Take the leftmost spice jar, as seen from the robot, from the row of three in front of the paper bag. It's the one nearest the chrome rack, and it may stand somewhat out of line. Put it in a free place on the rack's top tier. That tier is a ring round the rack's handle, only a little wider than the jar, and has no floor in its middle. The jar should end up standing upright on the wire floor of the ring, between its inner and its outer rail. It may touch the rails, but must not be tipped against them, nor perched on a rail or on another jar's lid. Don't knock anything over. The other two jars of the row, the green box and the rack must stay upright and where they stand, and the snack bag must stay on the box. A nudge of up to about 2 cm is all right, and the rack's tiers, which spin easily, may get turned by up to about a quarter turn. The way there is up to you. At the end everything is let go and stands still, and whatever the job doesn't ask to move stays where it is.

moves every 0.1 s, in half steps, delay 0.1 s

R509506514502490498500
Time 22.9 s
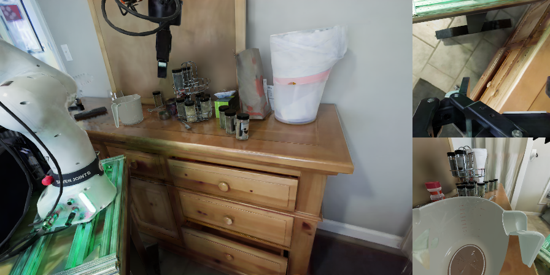C528 R467524384475597503485493599087e369448357

R518512527502480498500
R531522548503468495500
R541530563505458493500
R547532572504452491500
R549532573504450491500
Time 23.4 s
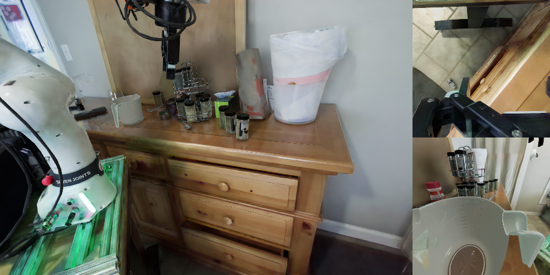C528 R471527391477597501470492595087e372446357

R551530571504450491500
R552528568505448493500
R554526566505448493500
R553524564504448491500
R553524562504448491500
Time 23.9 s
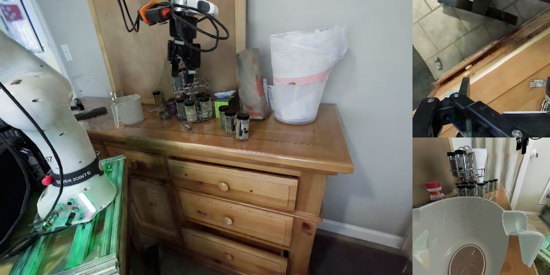C528 R478533403482598499442490581087e381444359

R552522560504448489500
R550522559504448489500
R550520557504448489500
R547520553504448491500
R546520551504448491500
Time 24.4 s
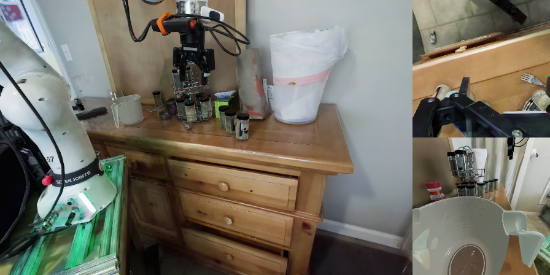C528 R485539414488599498420492559087e390442362

R547522555504448489500
R548524557504448489500
R552530566502454491500
R555536572502460491500
R561540579501466494500
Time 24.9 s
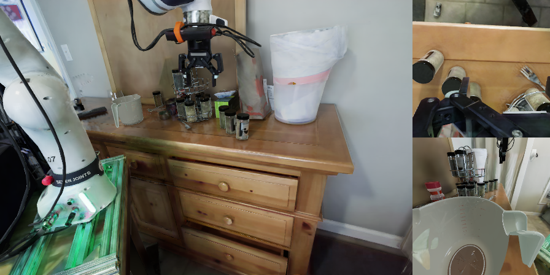C528 R491544424494600499406495533087e397442366

R550530559501476494500
R547530555501476496500
R546526549501476494500
R543522548501476494500
R539520547501478494500
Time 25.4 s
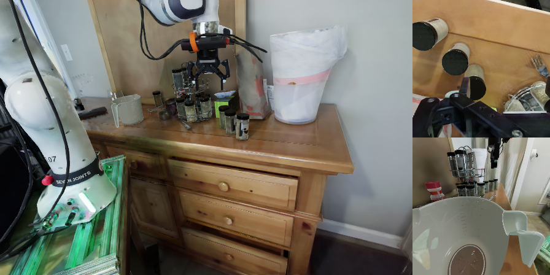C528 R498551434496600499402496519087e406442372

R534518542501480496500
R528512533501484496500
R526508527501486496500
R524506525501488496500
R522506524501488496500
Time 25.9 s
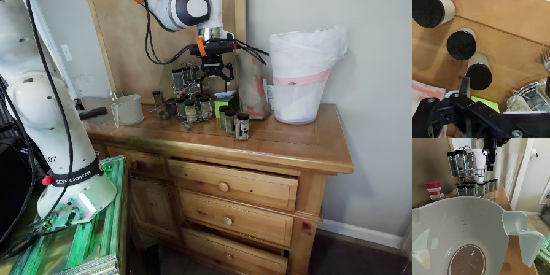C528 R501555439497600499401497510087e412443376

R522506524501488496500
R522508524501488496500
R521506522501488496500
R518502518501492496500
R516500515501494496500
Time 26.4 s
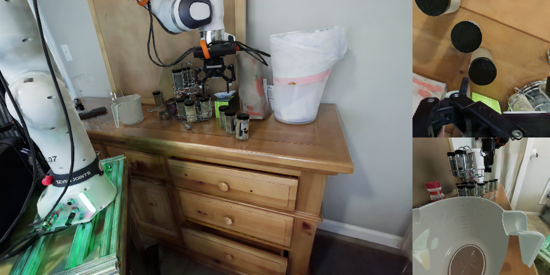C528 R503557442498600500400498505087e414444378

R513496511499494496500
R510496510499494496500
R510496510499494496500
R510496510
R510496508
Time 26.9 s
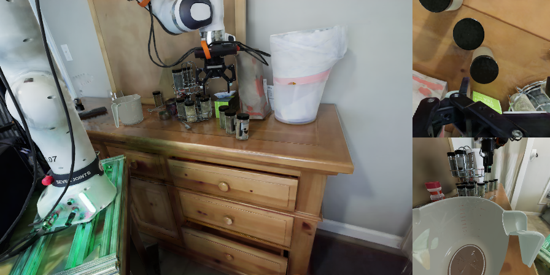C528 R504557442499600500400499504087e415444378

R507498505
R505500503
hold
hold
hold
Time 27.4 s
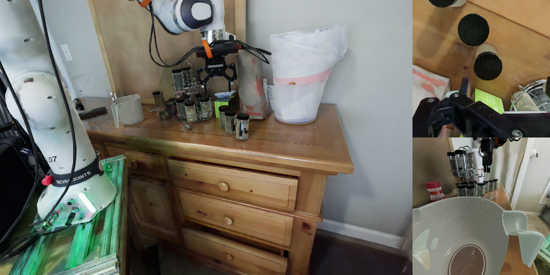C528 R505557443500600499400500502087e415444379

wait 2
R510518500500502500490
R522538499500502500490
R526558498500502500487
R526566496
R523562495
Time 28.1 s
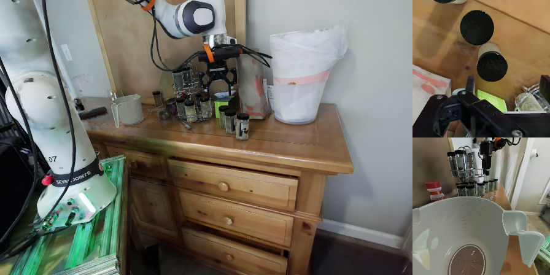C528 R507561444500600500400500502075e418445381

R521552491
R517538492
R514528491
R510520492
R510518490
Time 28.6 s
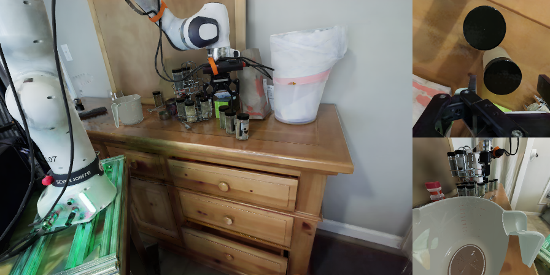C528 R509571445500600500400500502072e423448384

R508518490
R508520490
R506520488
R506514488
R505508487
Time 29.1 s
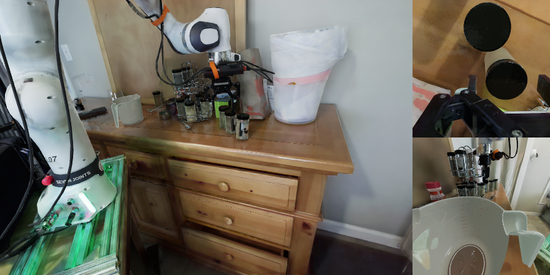C528 R509574445500600500400500502072e425448385

R505504487
R505502487
R503500487
R502500489
R500500492
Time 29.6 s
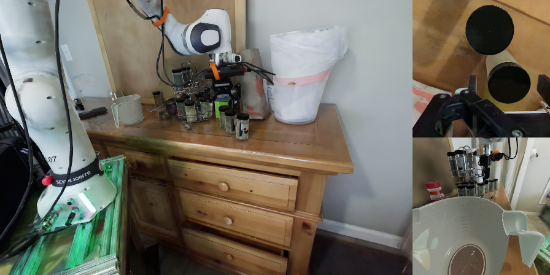C528 R510574444500600500400500503072e425449386

R497500497
R496500499
R496500499
hold
hold
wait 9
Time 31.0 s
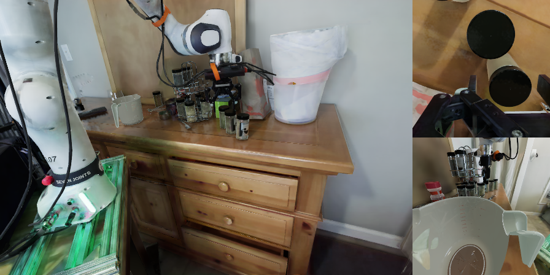C528 R510575443500600500400500503072e425449385

hold
hold
hold
R500502500500498500460
R500500500500498500460
R500500502500500500460
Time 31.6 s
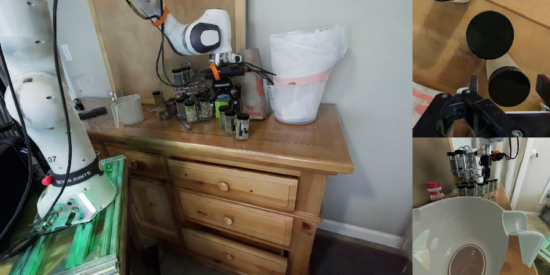C528 R510574443500600500400500503065e425448385

R500500502500500500460
R500500502500500500460
R500500502500500500460
R500500502500500500460
R500500502500500500460
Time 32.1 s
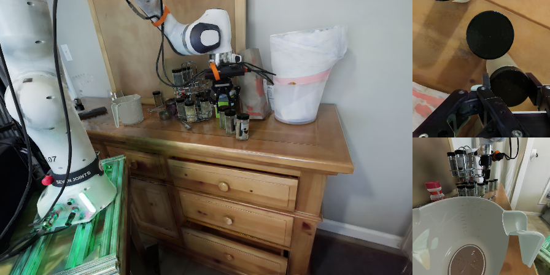C528 R510574443500600500400500502045e425448385

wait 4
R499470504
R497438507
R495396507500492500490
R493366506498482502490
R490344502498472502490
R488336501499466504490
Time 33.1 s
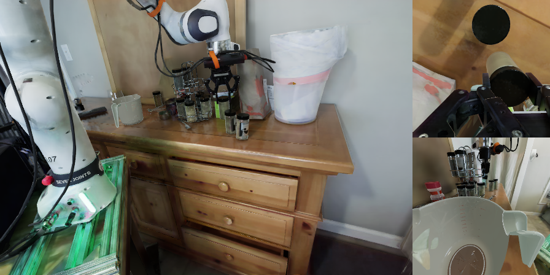C528 R510562445502600500400502497044e420446382

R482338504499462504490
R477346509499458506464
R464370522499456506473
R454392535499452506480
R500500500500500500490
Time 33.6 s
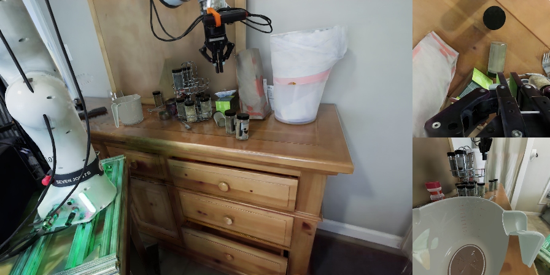C528 R507533447504600500404503471006e411443376

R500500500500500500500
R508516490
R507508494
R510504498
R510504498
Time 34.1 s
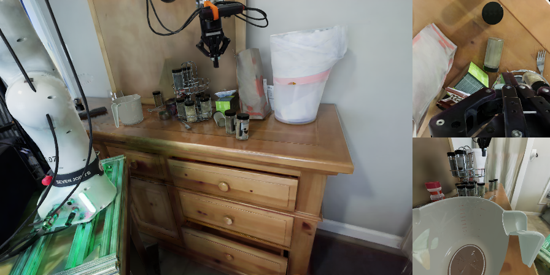C528 R505530448504600500405504468000e409443375

R508534500500504502540
R509564502500508502540
R509562502500508502540
R507578505499510504540
R508584507501512504538
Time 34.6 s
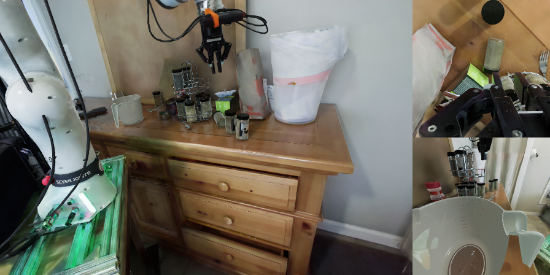C528 R505537448503600500405503469026e410443376

R508594508501516504529
R506602509501516504521
R504606509501516504511
R505606511501516504500
R505606511501516504500
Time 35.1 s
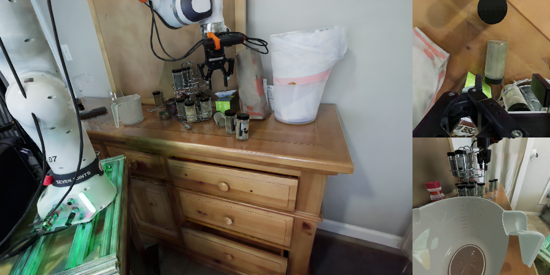C528 R506553449502600500403501475060e416445380

R503604512501516504500
R503604512501516504500
R502602510500512502500
R502594510500510502500
R504584507500508500500
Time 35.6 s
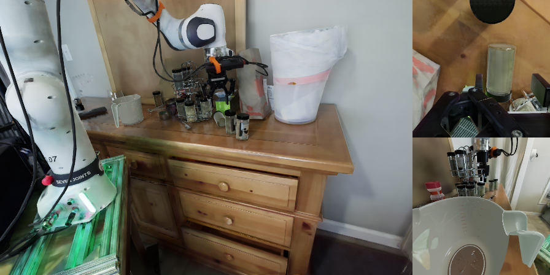C528 R506572450500600500402500480059e423448386

R503570505500506500500
R503552505
R503542503
R503536503
R502532502
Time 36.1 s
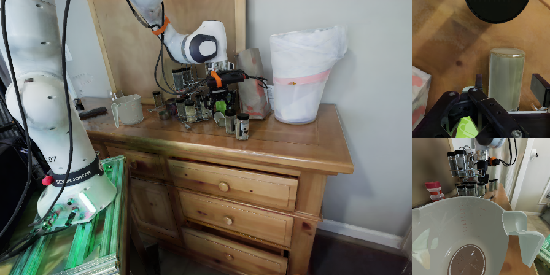C528 R506582451500600500402500481059e429451389

R502532502
R502530502
R502530502
R502530502
R502524502
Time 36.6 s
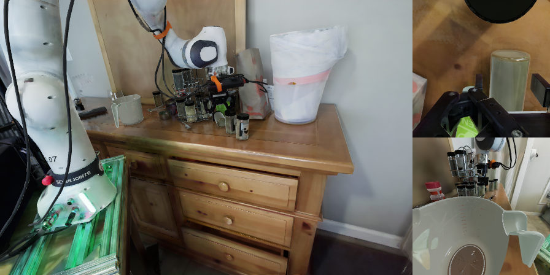C528 R506586451500600500402500481059e430452391

R502518500
R502514500
R502510500
R502510500
R502510500
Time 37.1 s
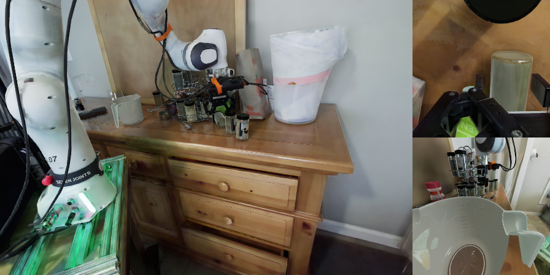C528 R506588451500600500402500481059e431453391

R502508500
R502506500
R502504500
hold
hold
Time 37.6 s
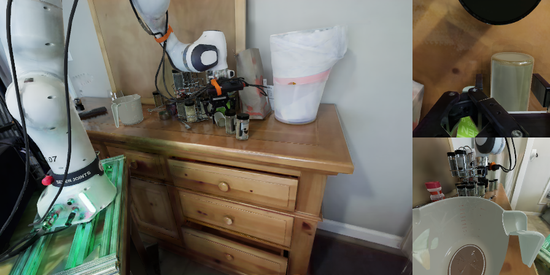C528 R506589451500600500401500483059e432453392

hold
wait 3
R500498502500500500460
R500498502500500500460
R500498502500500500460
R502498502500500500460
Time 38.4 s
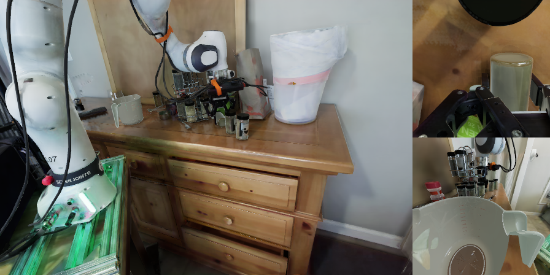C528 R506589451500600500401500483045e432453392

R502498502500500500460
R502498502500500500460
R502498500500500500460
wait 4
R495474487
R492448475
R480444464500484500490
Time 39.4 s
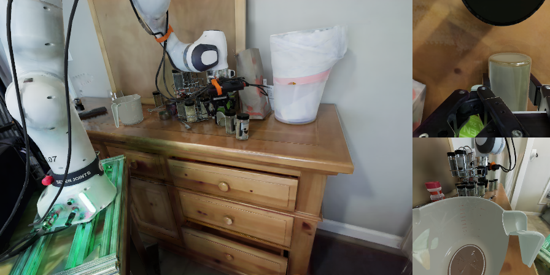C528 R507589451500600500401500484044e432453391

R464448457498468502490
R445464447498456502490
R431478440499452504490
R428486434499450504490
R431488431498448502490
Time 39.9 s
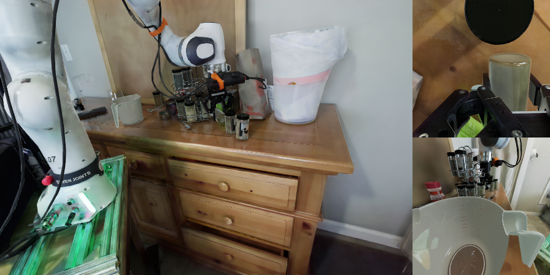C528 R503583445500600500406500465044e426449386

R441488437502448502490
R450488443504448499490
R460488448504448499490
R462488449504448499490
R464488449506448501490
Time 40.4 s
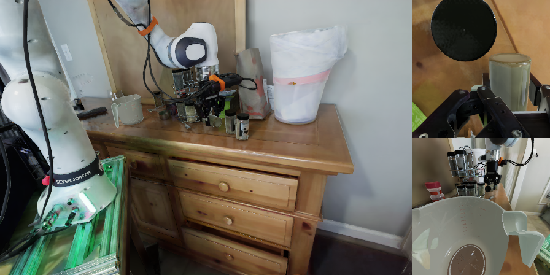C528 R496583435499600498423498437044e420446381

R465488446506448501490
R468490448506450501490
R470490447506450499490
R471502451506454499490
R472514455506458501490
